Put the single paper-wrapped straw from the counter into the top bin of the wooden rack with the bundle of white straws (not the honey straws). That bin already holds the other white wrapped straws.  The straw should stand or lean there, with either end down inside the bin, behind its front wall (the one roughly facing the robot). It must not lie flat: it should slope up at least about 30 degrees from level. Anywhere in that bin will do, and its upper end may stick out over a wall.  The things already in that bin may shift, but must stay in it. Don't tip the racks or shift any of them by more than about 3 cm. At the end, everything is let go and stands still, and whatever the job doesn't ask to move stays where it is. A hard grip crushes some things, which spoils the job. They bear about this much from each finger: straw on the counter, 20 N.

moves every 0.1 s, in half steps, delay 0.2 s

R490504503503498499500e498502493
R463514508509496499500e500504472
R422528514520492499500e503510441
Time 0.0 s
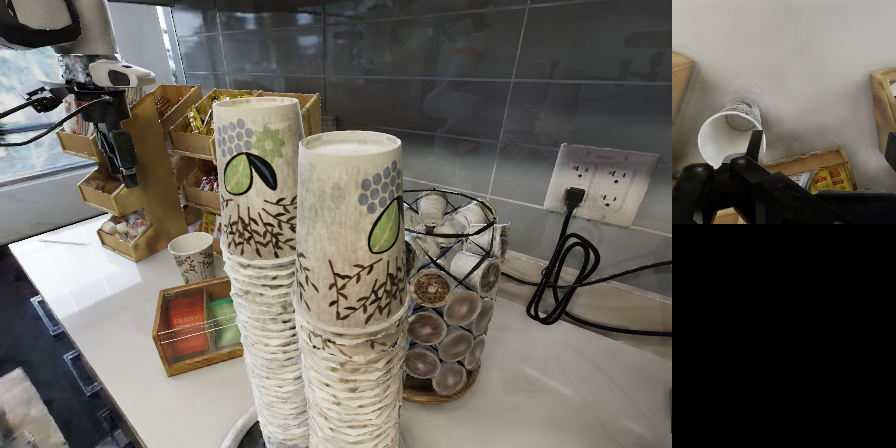C527 R398554399495600500430497572088e354471288

R379542515532488501500e511518406
R343550504540486506500e525526375
R322554485547484511500e543538354
R319554465547484517500e564546349
R331552450544484520500e578552358
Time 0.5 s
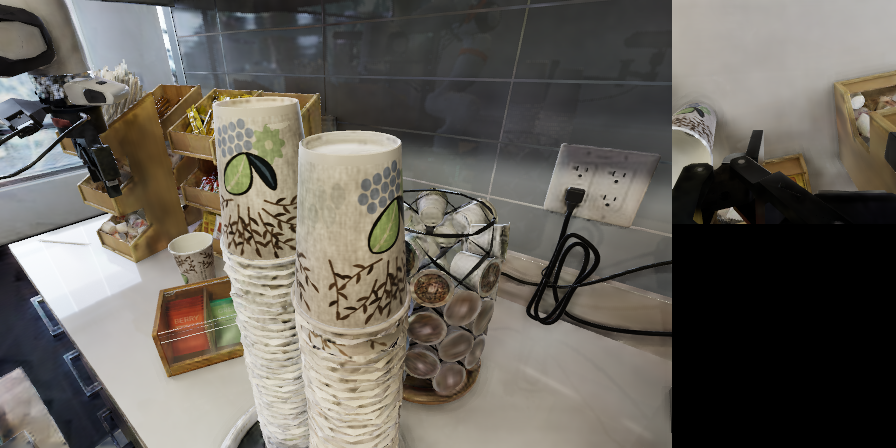C527 R378562405494599515424485563088e358473280

R358544445537488522500e581550381
R400530452527492520500e567544412
R444514467518498515500e544532439
R475502480511500510500
R490494492506502507500
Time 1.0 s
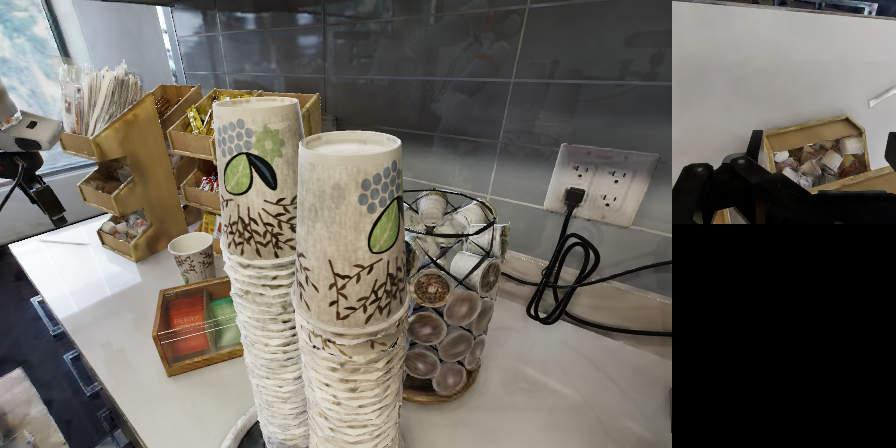C527 R353571398482593533421467551088e368478264

R494494498504502506500
R494494500502502505500
R494494500502502505500
R494496498
R494496498
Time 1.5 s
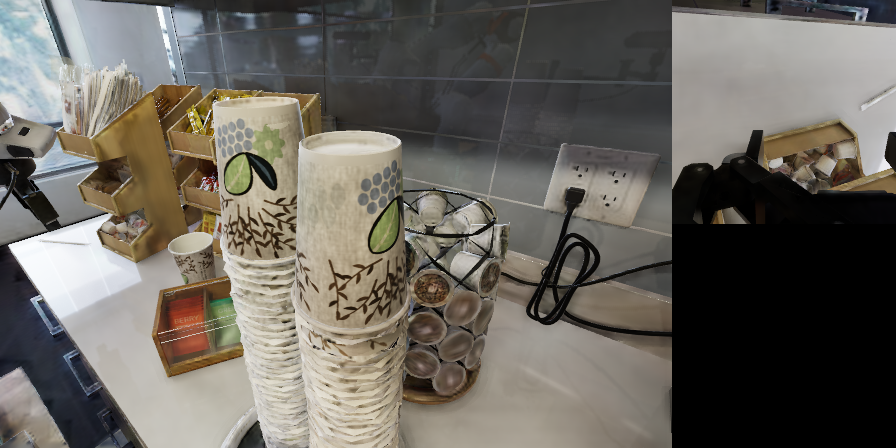C527 R352570397481592534422465551088e370480260

R497498497
hold
hold
hold
hold
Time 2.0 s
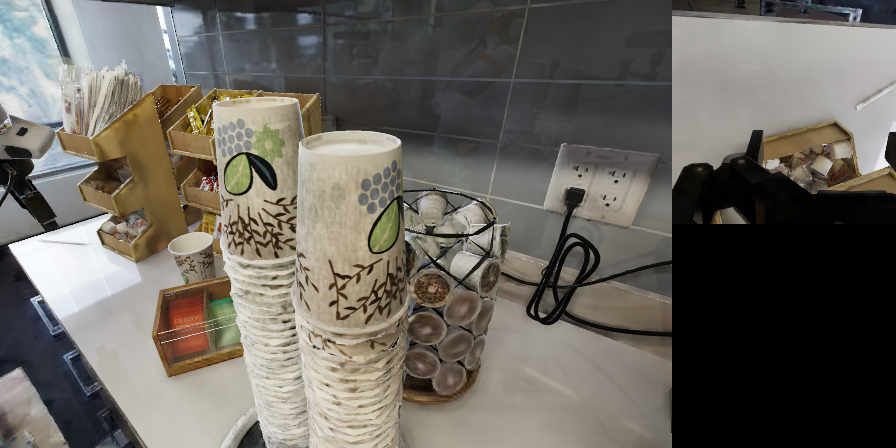C527 R352570397480591535422463551088e371480260

hold
R489508513496506499460
R476516523494510498460
R459528540489518496460
R445540556481524493460
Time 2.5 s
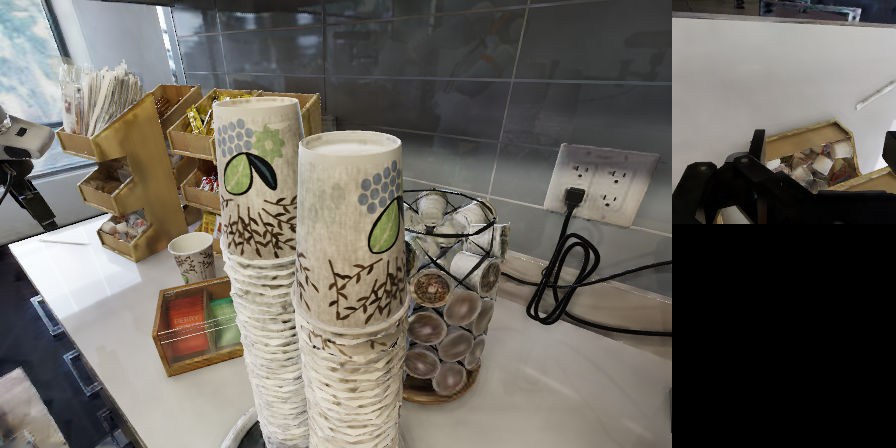C527 R351570397480591536424463553075e370479262

R452534555483520494464
R450538565479524492474
R454542573477530494484
R464538568479526492494
R463544572477530492500
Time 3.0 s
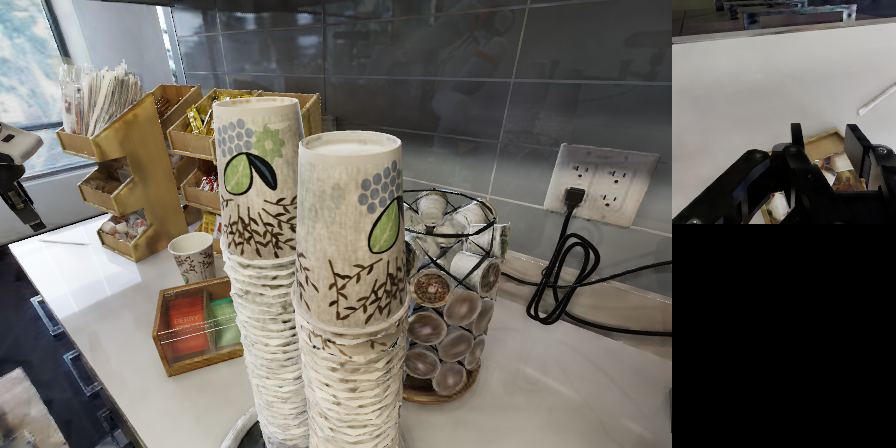C527 R341575403486594530432469567029e366474274

R464548574476536489500
R466548575474542488500
R465548570473544488500
R470546570473546488500
R472544569473548488500
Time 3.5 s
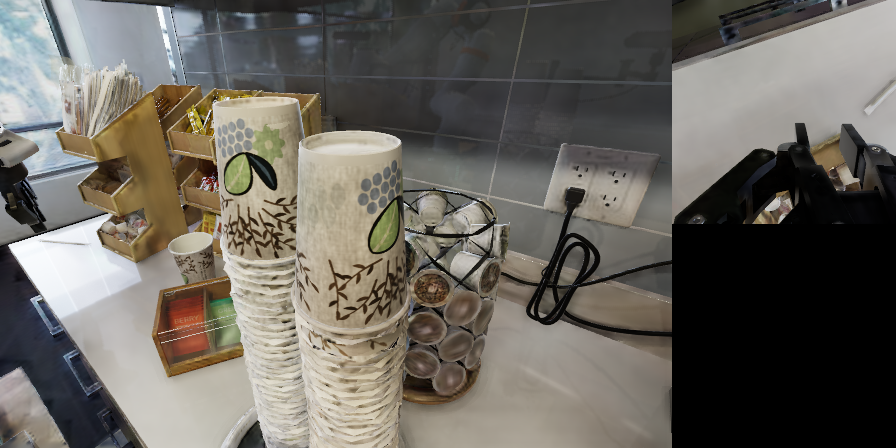C527 R333582413495598522449479584030e360470294

R474544571474548488500
R472544575475548487500
R469548583478548485500
R467552590480548484500
R466556596485548484500
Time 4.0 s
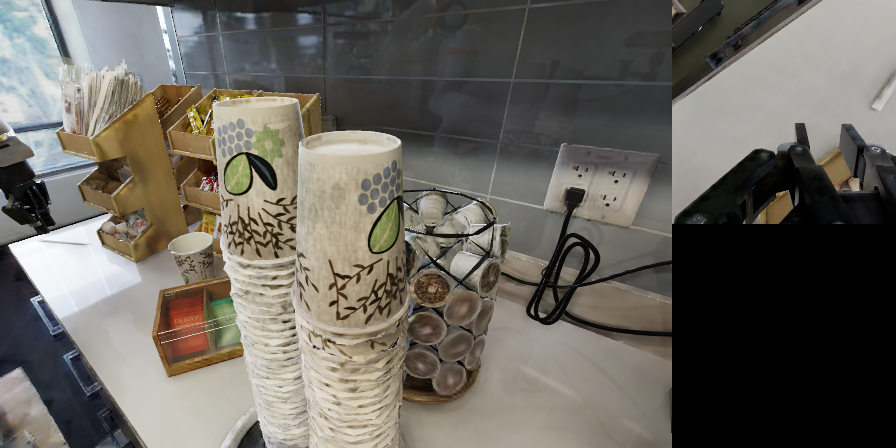C527 R327589422506599509477493597030e359472316

R466558596487544482500
R471552583489536483500
R475548574491528484500
R484540567493524485500
R490534560495520485500
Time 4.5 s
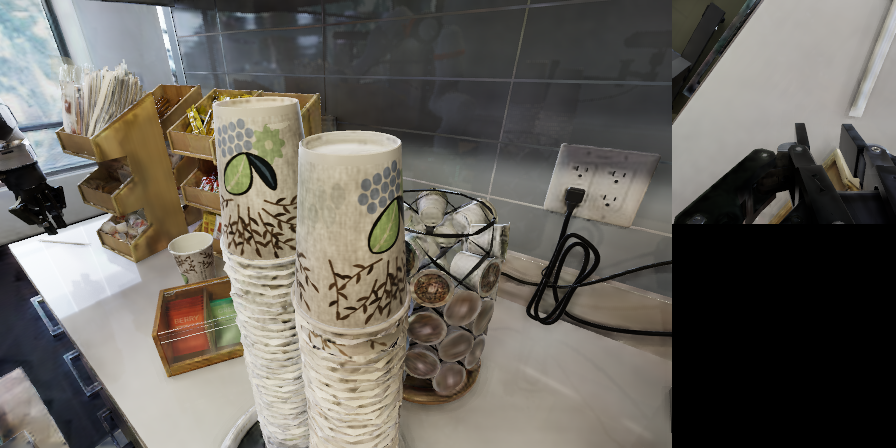C527 R320597435514599500502499600030e359479337

R493528553497516486500
R499524544498512489500
R501520539498510489500
R505518534497508490500
R505516532498508489500
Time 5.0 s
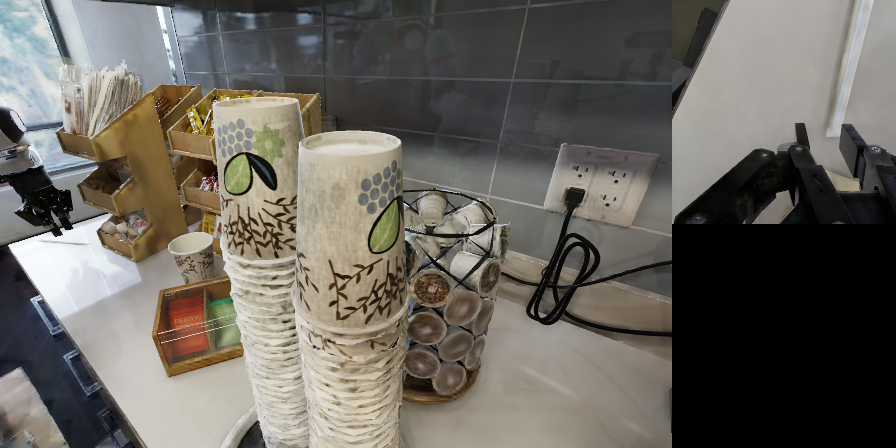C527 R317602442518598498513500599030e356486347

R506516530498508489500
R506518530498508489500
R507516526497506490500
R511514521497504490500
R513510518496502492500
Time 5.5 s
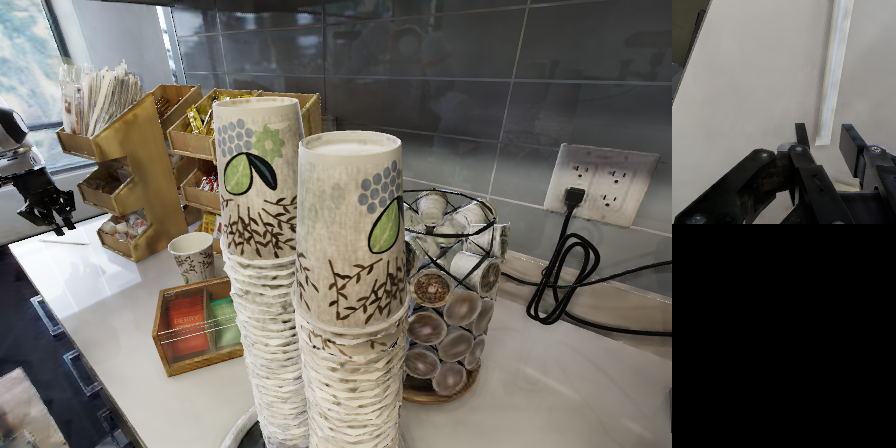C527 R315603445520598497517500598030e355489351

R514508514498500493500
R515506512498500493500
R515506512498500493500
R511508510498500493500
R505506508
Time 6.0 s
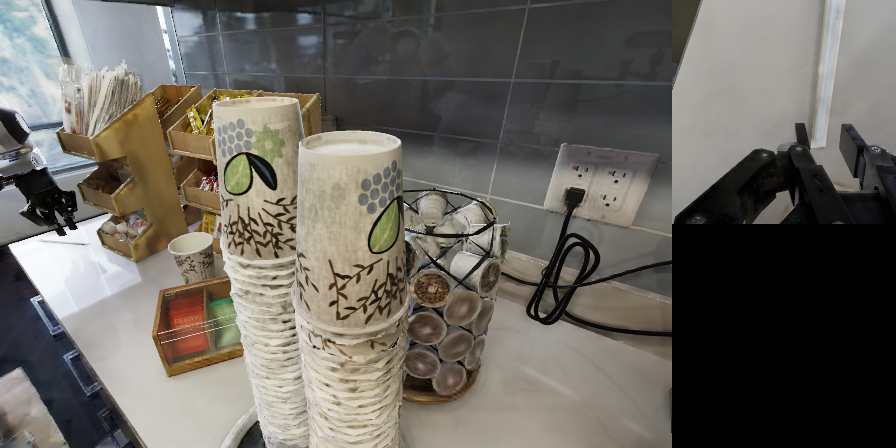C527 R316604446522597496518500598030e355490353

R500506504
hold
hold
R501496498
R503496499
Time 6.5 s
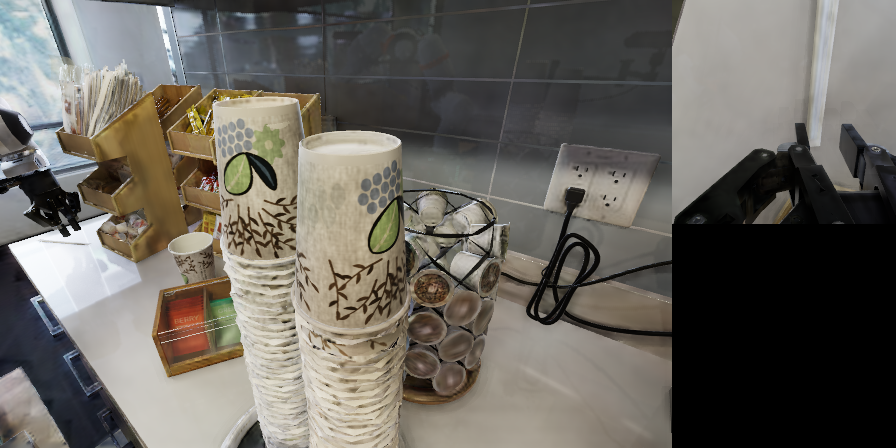C527 R317605447524597495518500598030e354492354

R503496497
R501498496
R501498496
R501498496
R501498496
R501498496
R508512496
R512524496500498500500
R517534495
R511532498
R506534500
R501532503
R500532504503496503500
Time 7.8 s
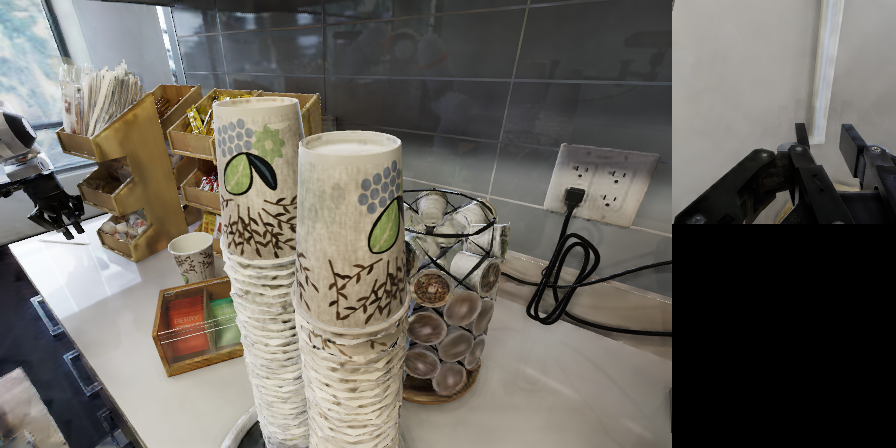C527 R320608446525597494518501598030e354492355

R500530504
R498530506
R498530506
R498530506
R498526506
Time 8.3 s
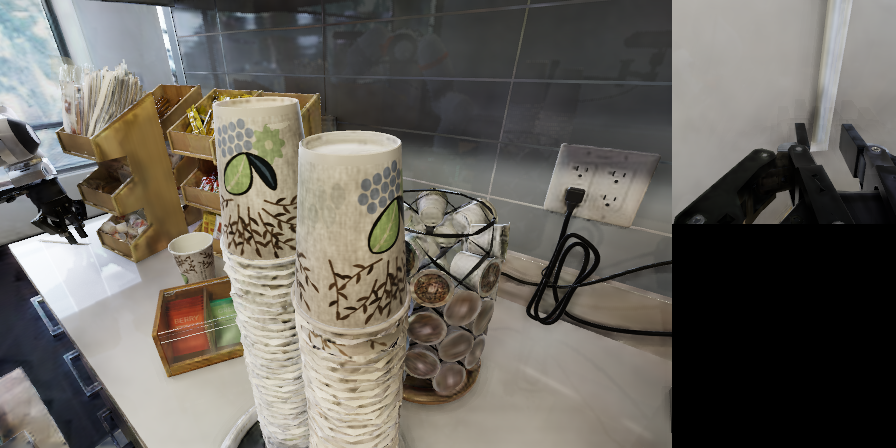C527 R320611446525597495518501598030e354493355

R496520505
R494516504
R494514504
R497512503
R499508504
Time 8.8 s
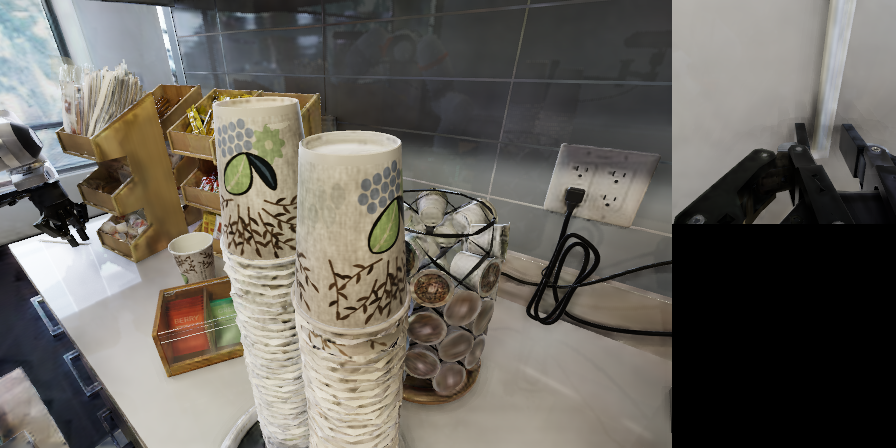C527 R320613446525597495517500599030e354493356

R499508502
R499508502
R499508502
R499508502
R499508502
R499508502
R500508500
R500508500
R500508500
R500504500499500502481
R500500500499500502480
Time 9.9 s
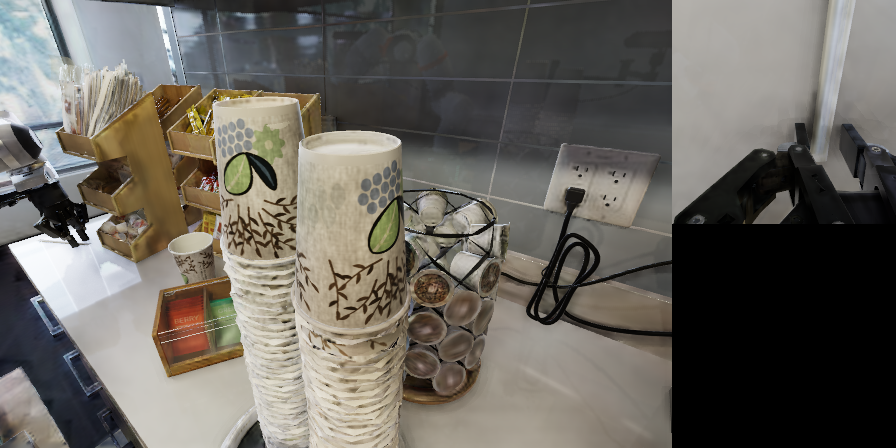C527 R320613447525597496517500599030e354493356

R500500500499500502483
R501500498497500501493
R501494496
R501494496
R501484496
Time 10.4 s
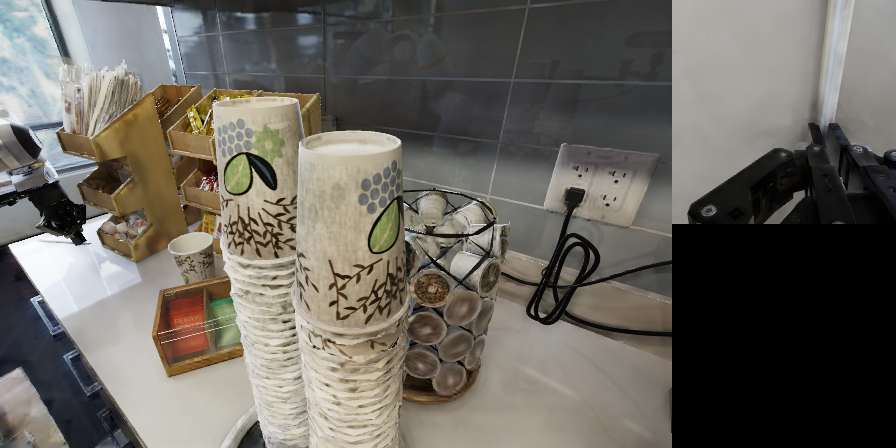C527 R320613447524597497517499599010e354493355

R501474496
R497454490
R495434485
R495438485
R494448481
R493464478493500502500
R494474476493500502500
R496480477491500501500
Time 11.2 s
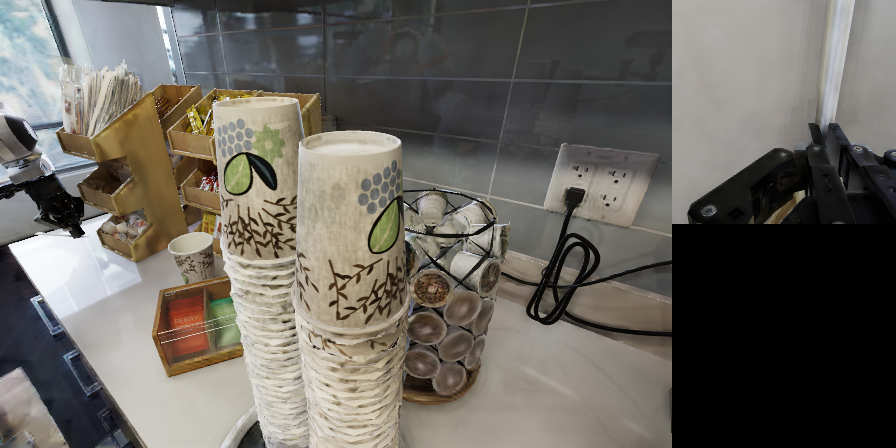C527 R320607448525597499516497599010e354491354

R497480480493500502500
R499484487
R498490493
hold
hold
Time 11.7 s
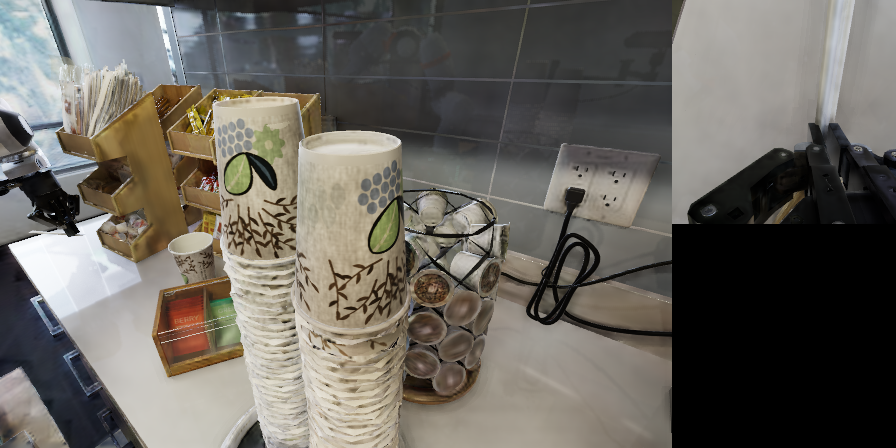C527 R319604445524597496517500599010e354490352

R502504501
R501504503
R501502503
R500502504
R500502504
R500502504
R500502504
R500502504
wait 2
R499502504
R497502503
R496490494503496497500
R493476485507494494500
R497466473514488486500
R505456463522484476500
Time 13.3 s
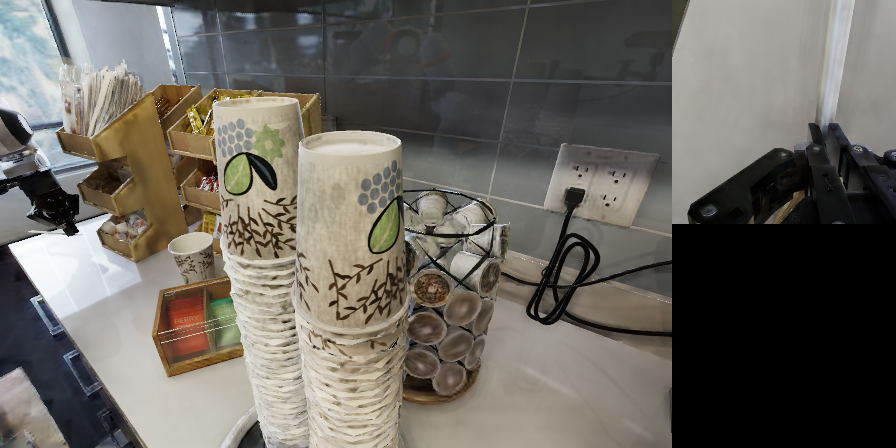C527 R319604445524597495517501599010e354489351

R515450454529480468500
R521448448535478464500
R529446445537476463500
R536446443538474461500
R545440442538472461500
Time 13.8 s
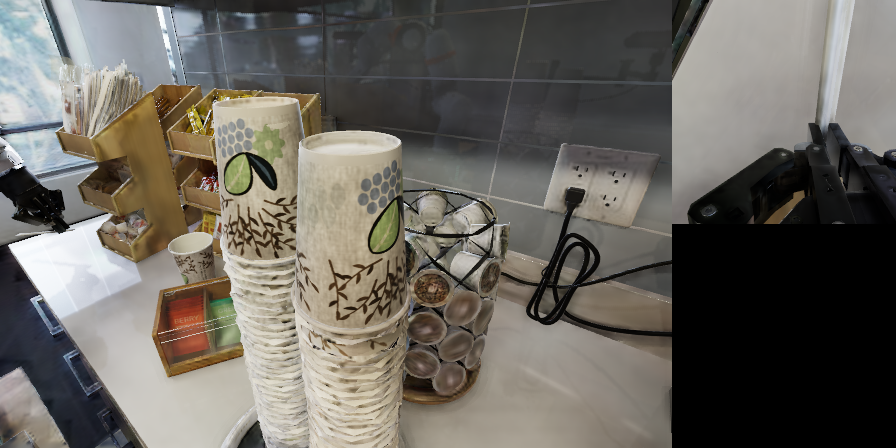C527 R319598439538592512502487599010e353483342

R547438443537472463500
R552428440535470462500
R555420439535470464500
R562404436533468463500
R568392431531468462500
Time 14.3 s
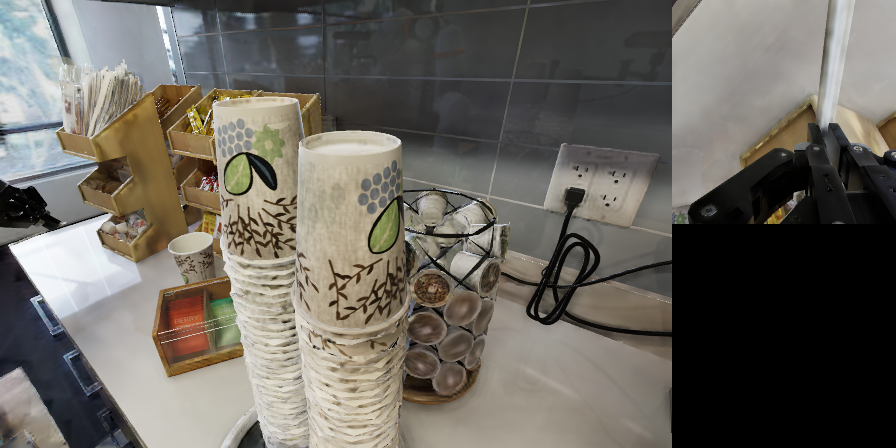C527 R325589430554576536479471593010e353475326

R575374430529466462500
R578362427530466460500
R581348430528464459500
R562382448522474470500
R561378450520472469500
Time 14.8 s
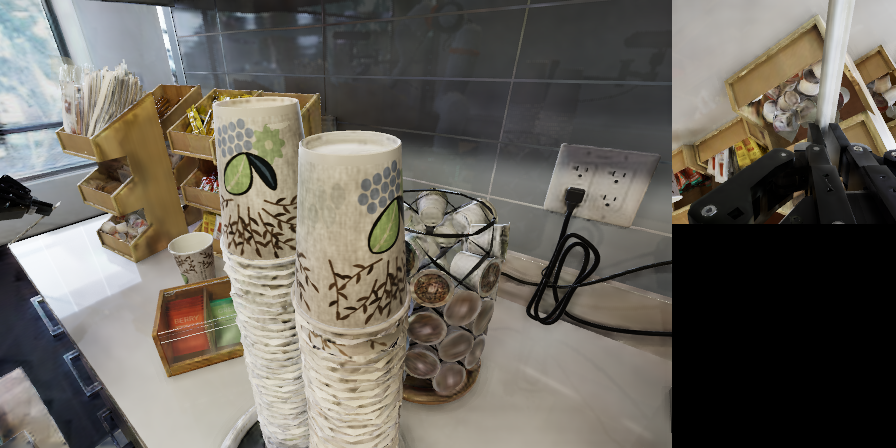C527 R336571420560557557454466582010e358471303

R560370460521470467500
R564354466522464463500
R565340475524460464500
R565334479527460463500
R564332489527460463500
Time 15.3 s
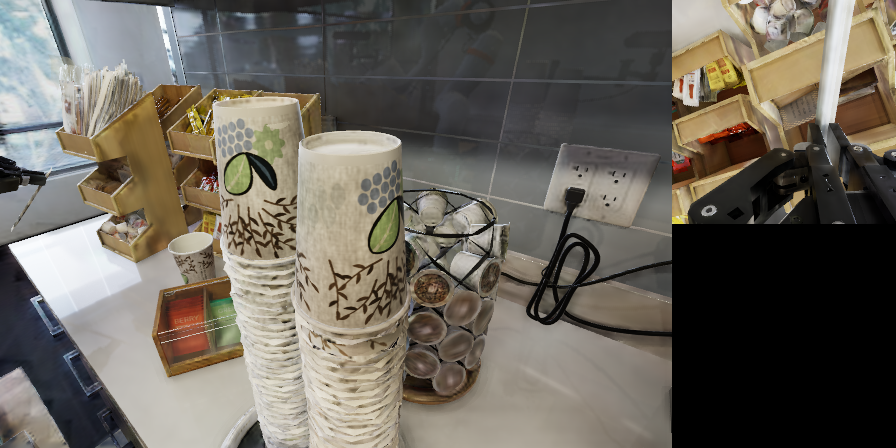C527 R348549414559538572435470569010e365474276

R561334497527460463500
R558338511523464460500
R554340520522466459500
R549348535520470456500
R545350551519472454500
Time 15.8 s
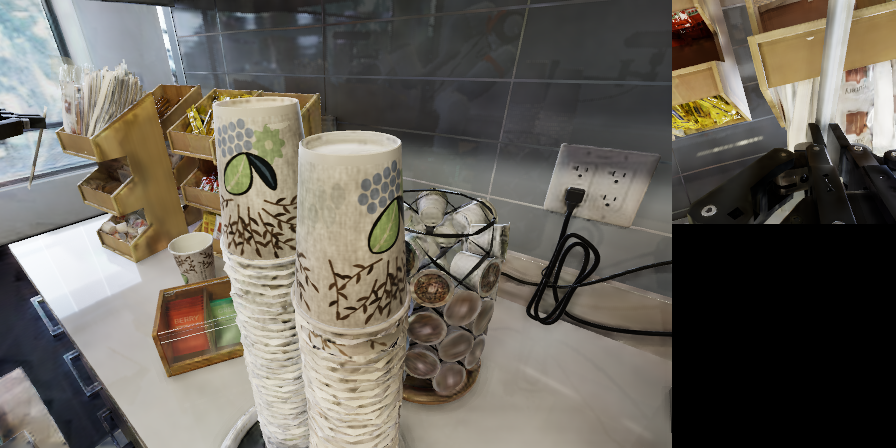C527 R359520416547513588415479548010e373482256

R542368571514476456500
R538386587510480461500
R528426579506486472500
R515458568502492484500
R506480553499494491500
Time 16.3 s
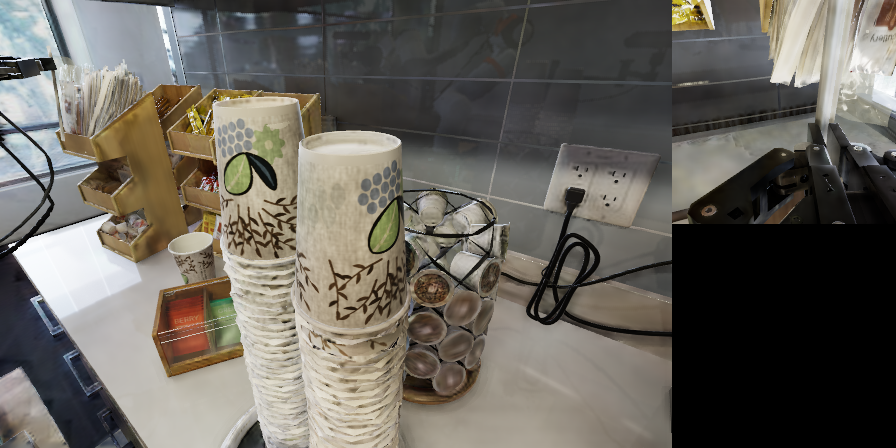C527 R368497424536493593407497536010e374484255

R499486544500494496500
R501486537501494496500
R505486534503494497500
R502486529503494499500
R498486523502494501500
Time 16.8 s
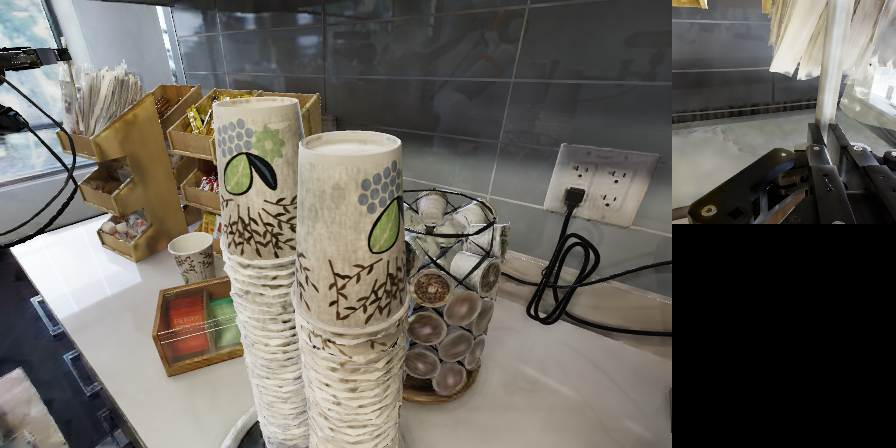C527 R369496430535492593407502535010e374480261

R496486518504494501500
R494486515504494501500
R495488513504494501500
R495488513504494501500
R495490513501494503500
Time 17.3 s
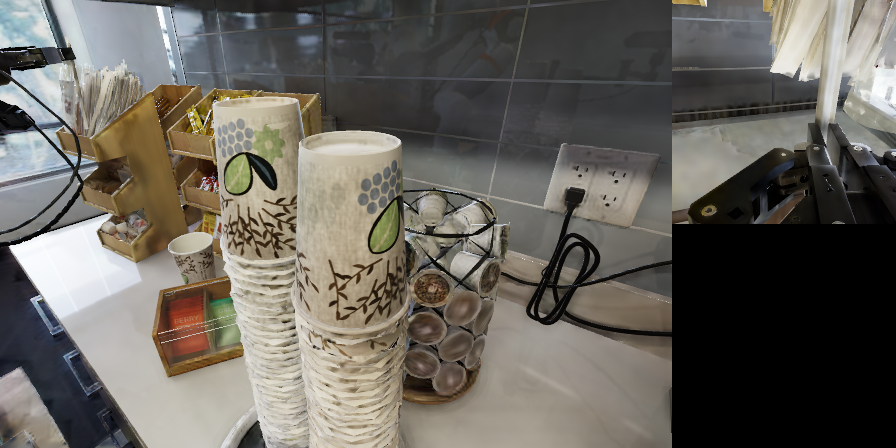C527 R370496432535492593406503535010e374479262

R494494511
R495496507
R495500502
hold
hold
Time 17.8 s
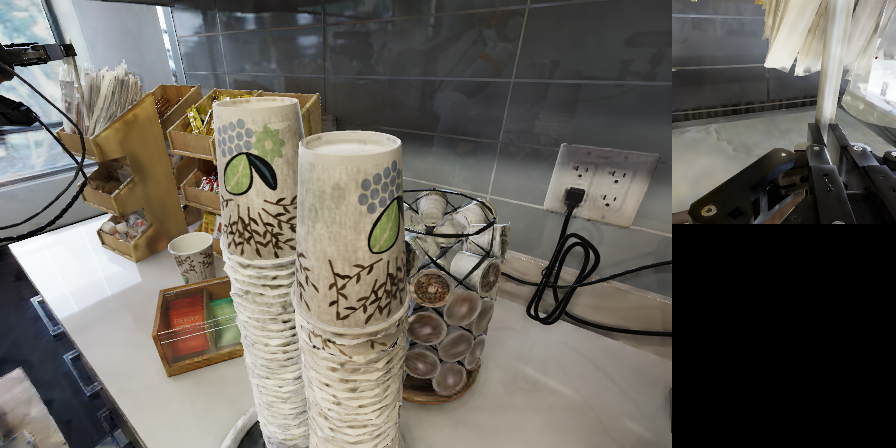C527 R369494433533492594406501533010e375478264

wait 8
R502516494
R505532493
R503546492
R503550492
R503544492
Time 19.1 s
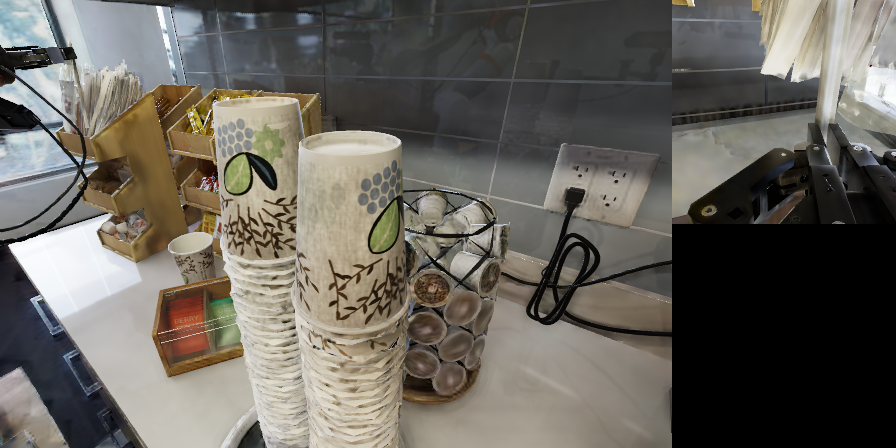C527 R369498433532493595405502532010e375478264

R501530496
R501524496
R503520499
R503520499
R502522501
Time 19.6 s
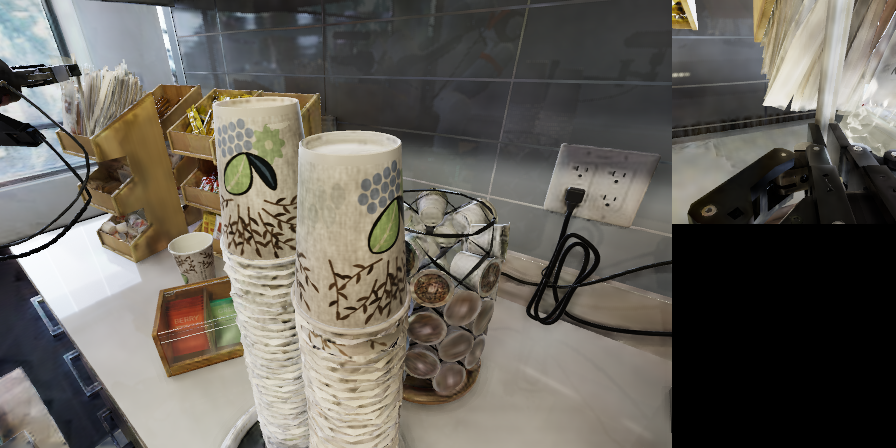C527 R369504432532493595405501532010e375478264

R502522501
R502522501
R502516501
R502510501
R502504501
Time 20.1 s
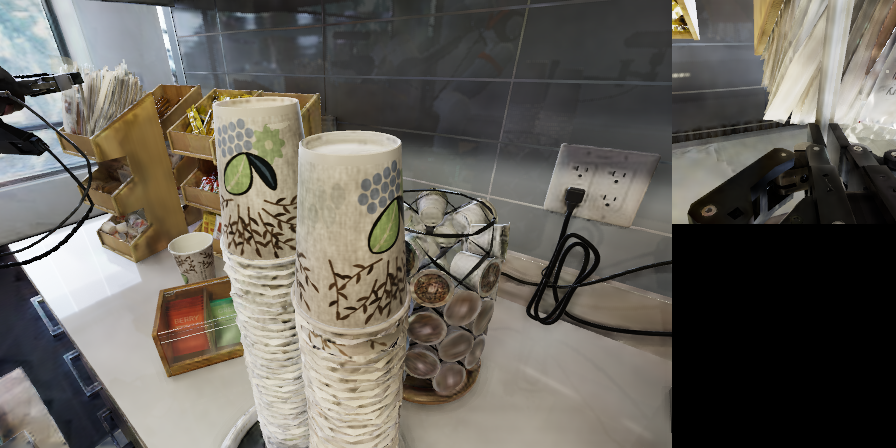C527 R369508432532493595405501532010e375478265

hold
hold
hold
hold
hold
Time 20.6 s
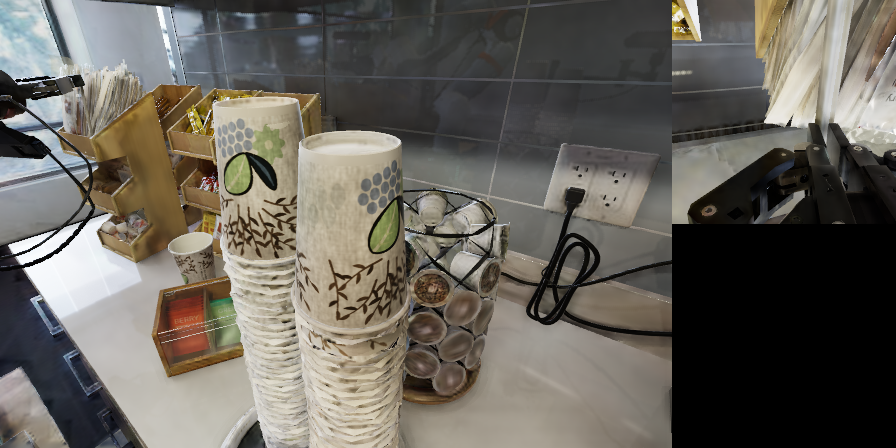C527 R369508432532492594405501533010e376478265

hold
hold
R500500500500500500515
R500500500500500500515
R499500497500500500513
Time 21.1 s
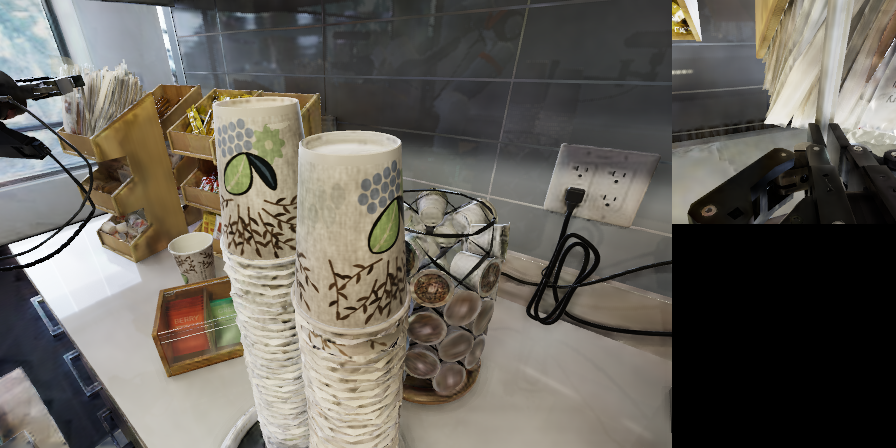C527 R369508432533492594406501533012e376478265

hold
R494500481
R489500466
R480498444
R478496428
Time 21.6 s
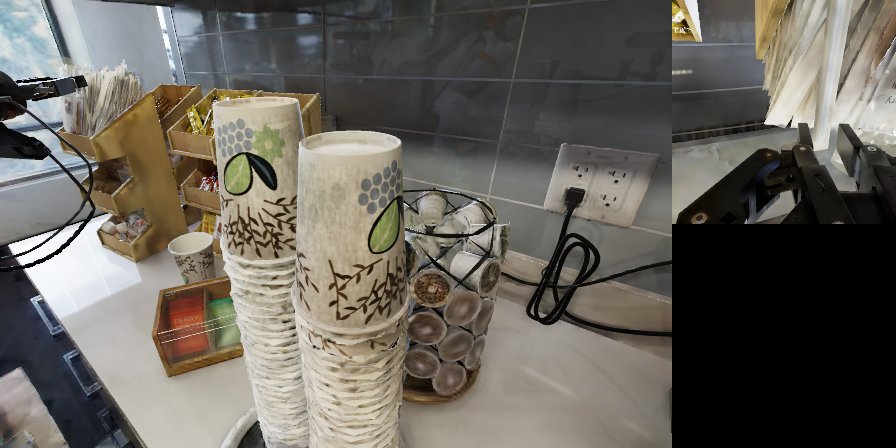C527 R369509432532492594405501532025e376479264

R478494421
R486494435
R490496441
R491498450
R489500455
